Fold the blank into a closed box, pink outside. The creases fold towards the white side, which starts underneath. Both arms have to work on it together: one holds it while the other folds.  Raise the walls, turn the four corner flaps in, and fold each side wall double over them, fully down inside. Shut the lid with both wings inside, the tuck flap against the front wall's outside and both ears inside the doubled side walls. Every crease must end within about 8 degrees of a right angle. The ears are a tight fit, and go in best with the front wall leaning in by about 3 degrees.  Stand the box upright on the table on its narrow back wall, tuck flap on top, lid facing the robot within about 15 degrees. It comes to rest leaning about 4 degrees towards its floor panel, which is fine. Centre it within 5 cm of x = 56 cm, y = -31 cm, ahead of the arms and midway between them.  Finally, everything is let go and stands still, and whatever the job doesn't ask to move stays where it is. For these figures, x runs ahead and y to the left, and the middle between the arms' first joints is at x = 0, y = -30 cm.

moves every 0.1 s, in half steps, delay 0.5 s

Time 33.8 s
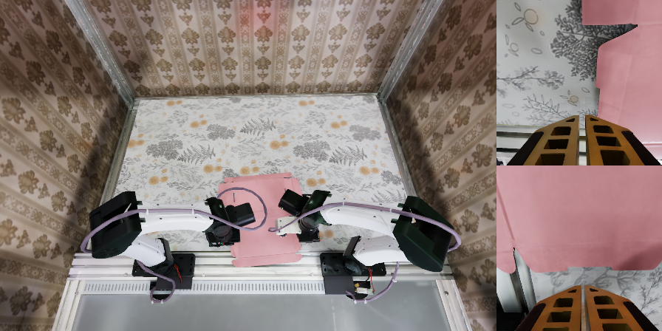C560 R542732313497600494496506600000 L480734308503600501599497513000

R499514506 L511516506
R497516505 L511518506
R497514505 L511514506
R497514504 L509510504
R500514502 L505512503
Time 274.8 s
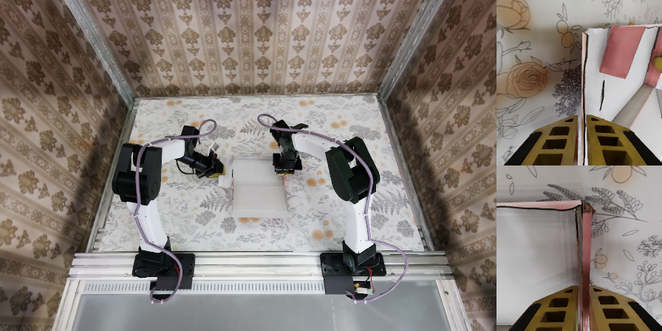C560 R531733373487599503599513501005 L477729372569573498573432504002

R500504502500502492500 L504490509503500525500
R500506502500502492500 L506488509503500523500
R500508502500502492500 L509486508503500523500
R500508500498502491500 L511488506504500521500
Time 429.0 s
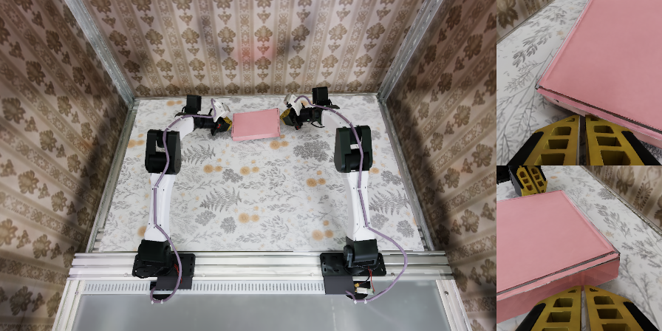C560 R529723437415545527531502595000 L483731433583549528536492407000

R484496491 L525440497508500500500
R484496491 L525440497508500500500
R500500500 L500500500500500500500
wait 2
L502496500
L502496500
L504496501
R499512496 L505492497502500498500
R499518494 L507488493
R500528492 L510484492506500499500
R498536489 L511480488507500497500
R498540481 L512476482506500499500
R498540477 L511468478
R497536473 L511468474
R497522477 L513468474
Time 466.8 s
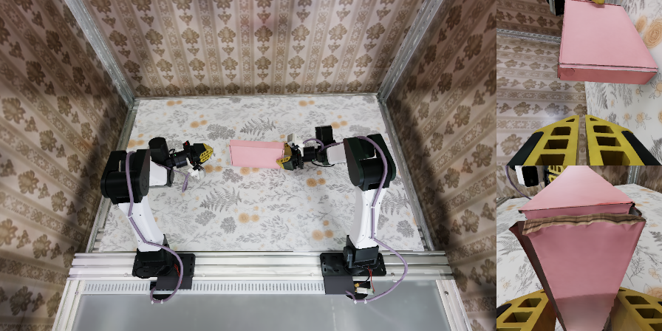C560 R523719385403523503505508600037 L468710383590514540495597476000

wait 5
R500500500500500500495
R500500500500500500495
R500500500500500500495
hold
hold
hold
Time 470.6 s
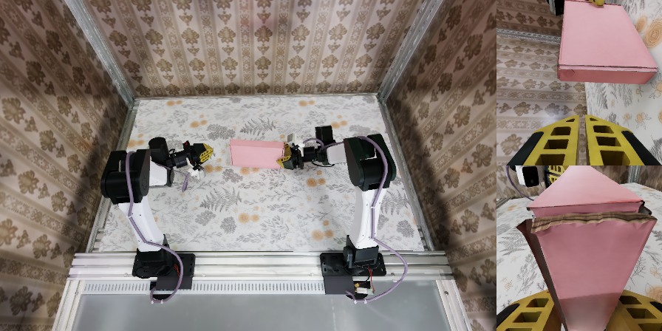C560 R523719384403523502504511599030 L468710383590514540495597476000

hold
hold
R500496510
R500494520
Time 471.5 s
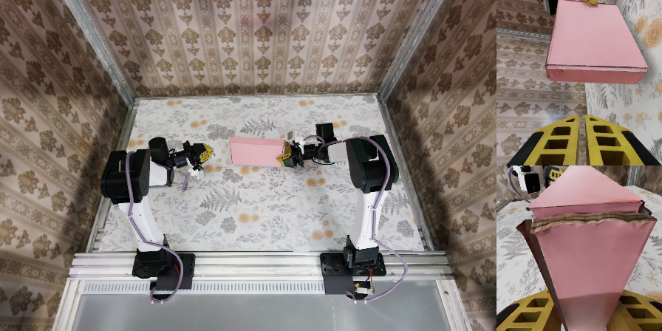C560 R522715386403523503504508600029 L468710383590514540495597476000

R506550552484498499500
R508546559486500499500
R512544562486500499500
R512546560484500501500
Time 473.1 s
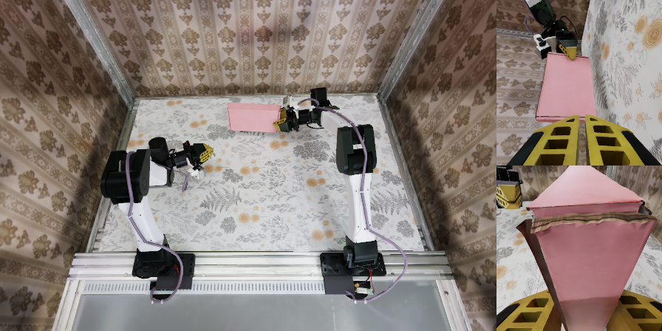C560 R520709421403524504504502600029 L468710383590514540495597476000

R512560500485498503500
R512560502487498503500
R512560502487498503500
R512558500487498503500
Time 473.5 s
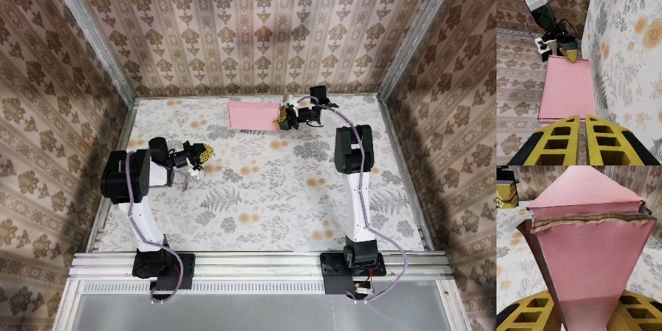C560 R520709424403524504504502600029 L468710383590514540495597476000

R513556498487498503500
R513554497487498503500
R513552495487498503500
R513554495487498503500
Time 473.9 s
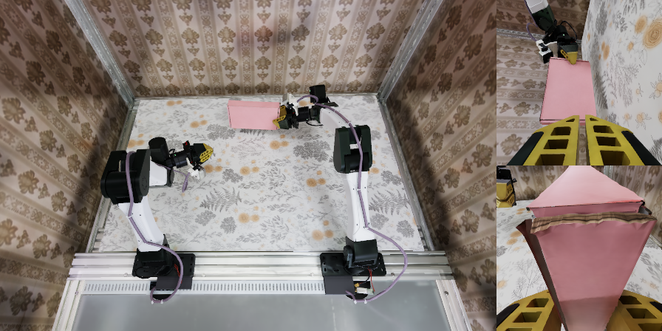C560 R520710425403524503504503600029 L468710383590514540495597476000

R513554495487498503500
R511548496487500503500
R507532495491500502500
R501510496
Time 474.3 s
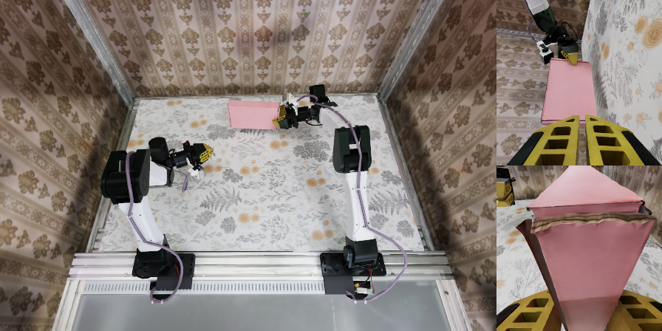C560 R520711426403524503504503600029 L468710383590514540495597476000

R497500495
R496500497
hold
hold
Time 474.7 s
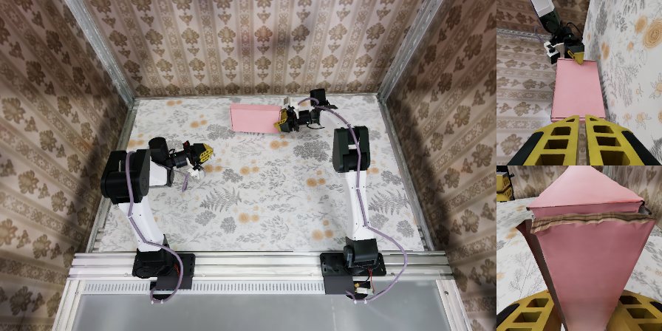C560 R522717426403523502504508600029 L468710383590514540495597476000

hold
hold
hold
R498496500
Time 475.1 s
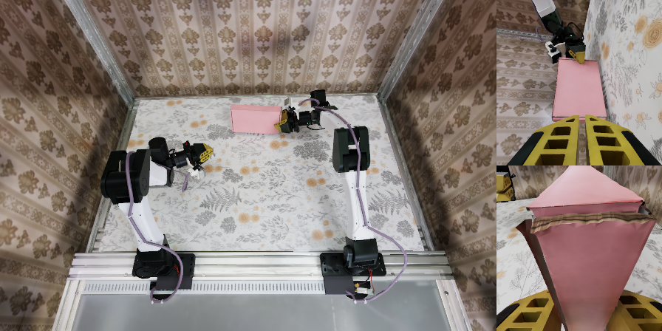C560 R522717425403523501503508600029 L468710383590514540495597476000

hold
hold
R500494502
R500492502
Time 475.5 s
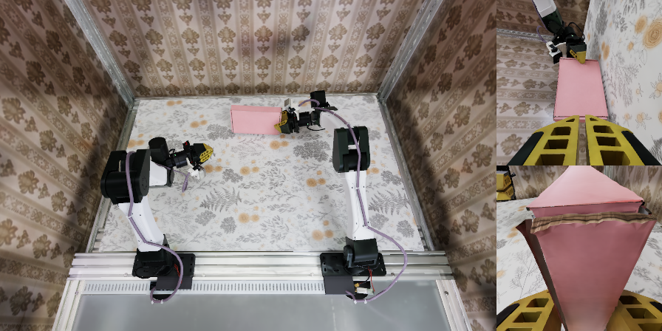C560 R522718425403523501504509600029 L468710383590514540495597476000

R500492502
R500496502
R502498502
R500500502
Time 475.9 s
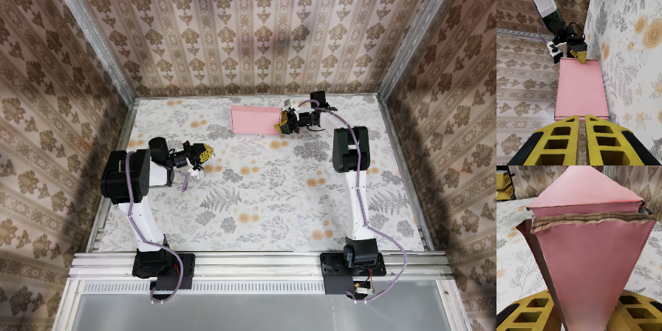C560 R522718425403523502504509600029 L468710383590514540495597476000

R500502502
R500504502
R502508502
R500510500
R500512500
R500512500
R500512500
R500512498
R500512498
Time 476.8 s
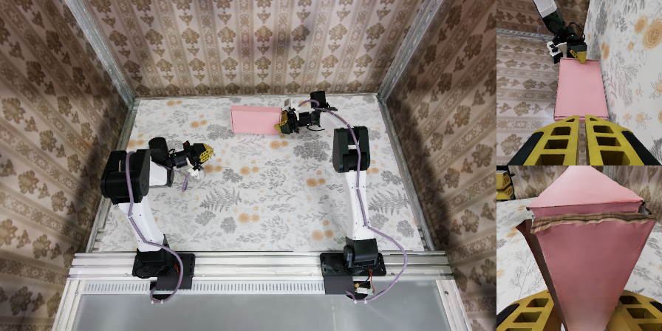C560 R522718425403523502504508600029 L468710383590514540495597476000

R500512498
R500512500
R500510500
R500510500
R500510500
R500510500
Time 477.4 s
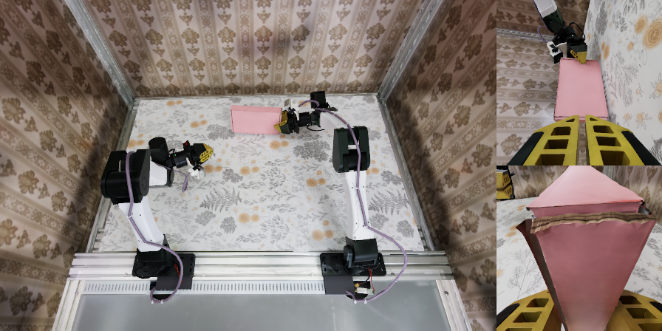C560 R522719425403522502504508600029 L468710383590514540495597476000

R500510500
R500510500
R500508500
R502504500
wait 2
R500504500
R500506500
R500506500
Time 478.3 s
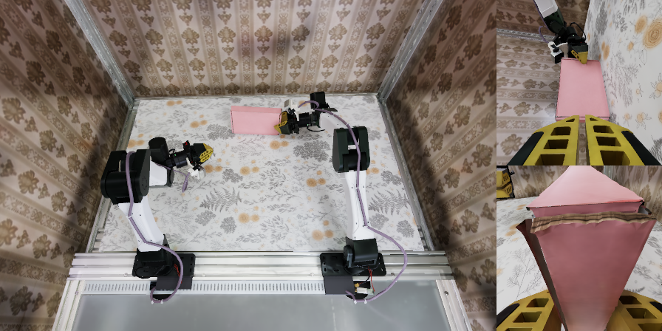C560 R522719425403522502504508600029 L468710383590514540495597476000

R500508500
R500508500
R500508500
R500508500500500500514
R500508500
R500506500500500498496
R500498500500500498495
R502492500502500498495
R502492500
R500492500
R500492500
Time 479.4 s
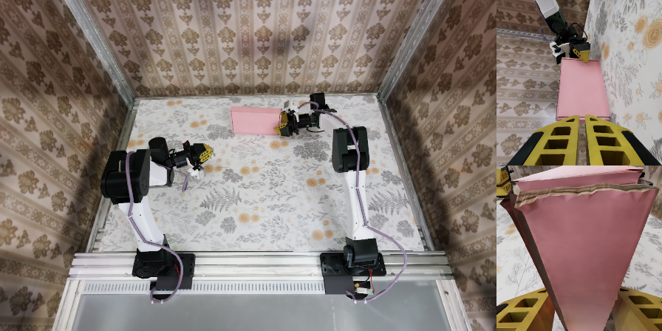C560 R522721425403522501504509600038 L468710383590514540495597476000

R500492500
R502492500
R500492502
R500490502
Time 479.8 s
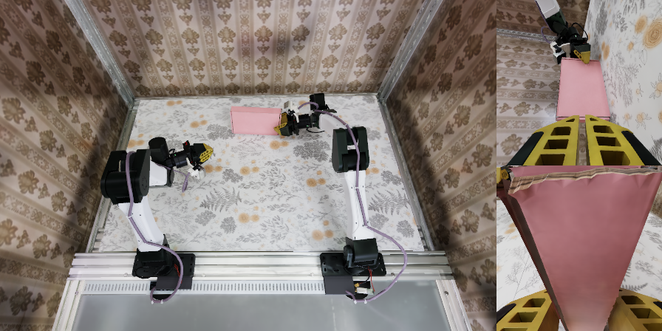C560 R522721425403523501504509600033 L468710383590514540495597476000

R499490504
R499490504
R499490504
R499490504502500500505
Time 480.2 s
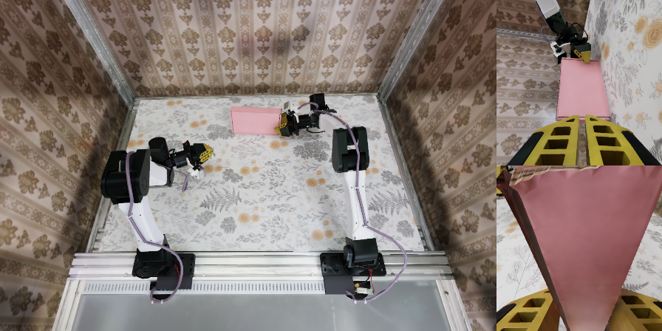C560 R522722425403523501504509599033 L468710383590514540495597476000

R500490502502500500505
R500492502
R500496500
R500496500
R500496500
R500496500500500502522
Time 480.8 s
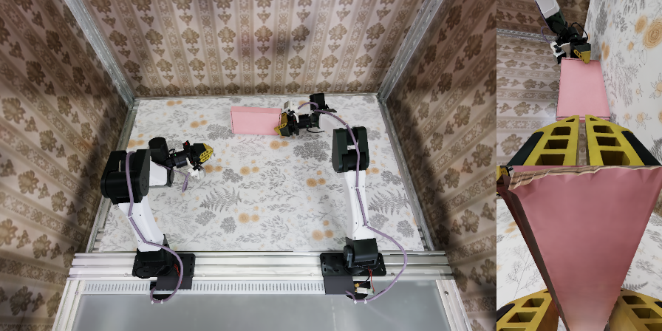C560 R522721425403523501504509600037 L468710383590514540495597476000

R500496500500500500522
R500496500500500500512
hold
R500496500
R500496500
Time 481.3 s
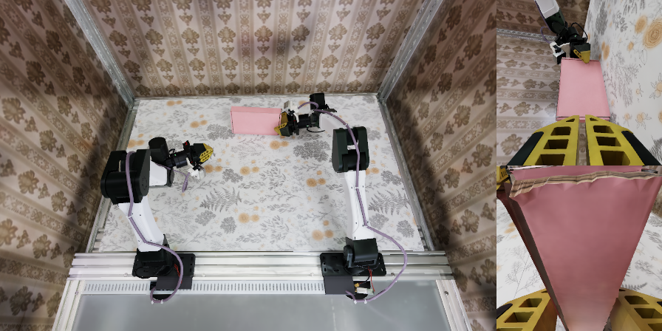C560 R522721425403523501504509600048 L468710383590514540495597476000

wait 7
R500496502
R500496502
hold
hold
hold
hold
R513498498
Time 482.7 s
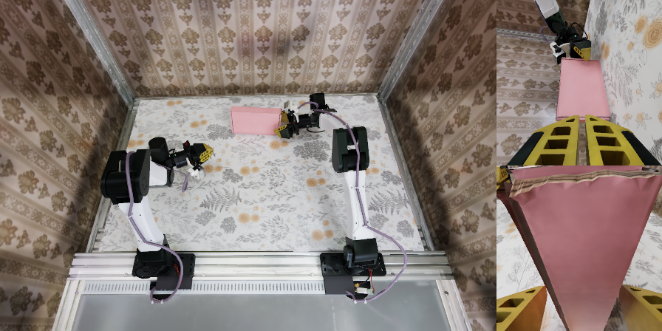C560 R522721425403523501504509600059 L468710383590514540495597476000

R523498498
R529496496
R539494498
R550496496
R554494495
R553498490
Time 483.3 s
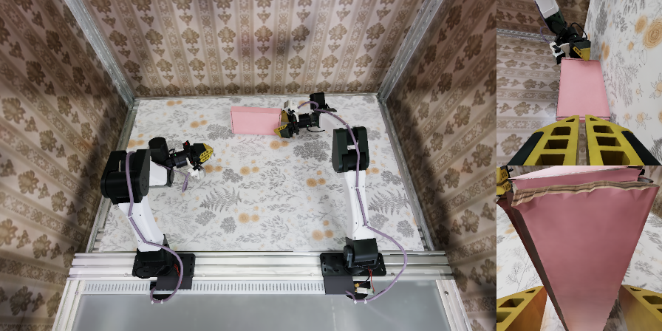C560 R522721425403524501503509600059 L468710383590514540495597476000

R550502486497498505500
R534512482495496505500
R518520481493496507500
R521514468493504507500
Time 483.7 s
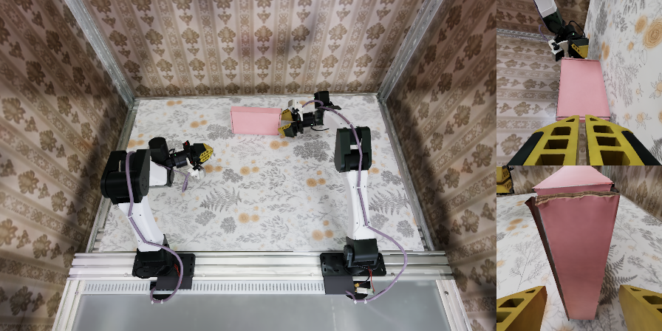C560 R528719426403525503505507600059 L468710383590514540495597476000

R530510451493514507500
R540498445493522507500
R545466470507526506500
R540454496516524503500
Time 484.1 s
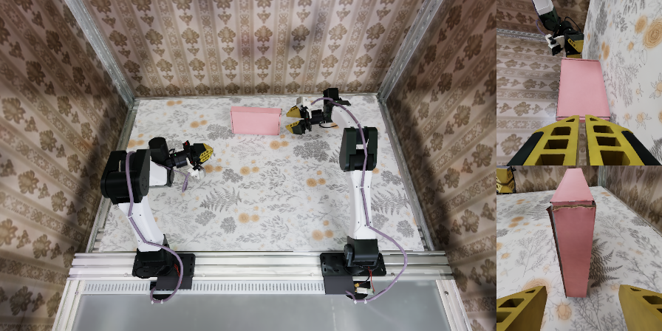C560 R535716425403525504505505600059 L468710383590514540495597476000

R527470506514516503500
R522490502508514502500
R520506494502514500500
R521508486498514500500
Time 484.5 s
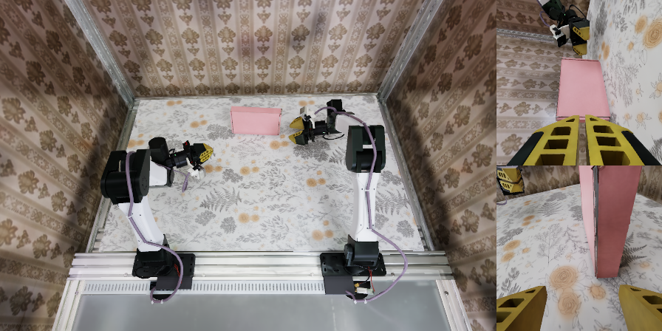C560 R539718415403525509512515598059 L468710383590514540495597476000

R522500490502512500500
R522492494504512501500
R522496492504512501500
R520500490502512500500
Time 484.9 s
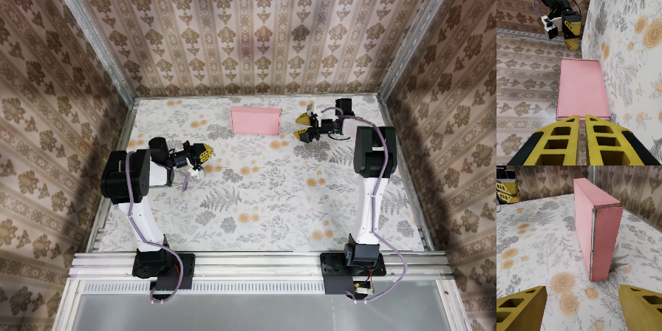C560 R542713414404523516519509598059 L468710383590514540495597476000

R518502493502510500500
R515504499500508498500
R512504502500506498500
R510506500
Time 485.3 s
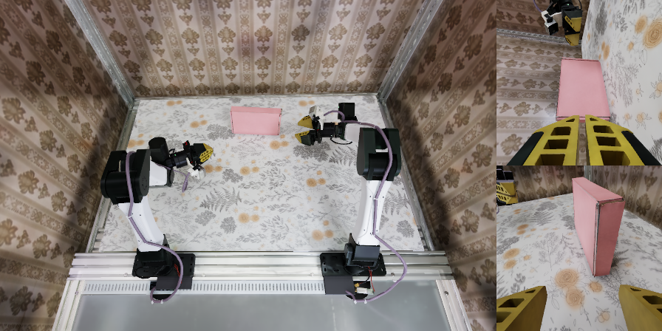C560 R544712412405523520523509597059 L468710383590514540495597476000

R510506500
R508506500
R508506500
R504506499
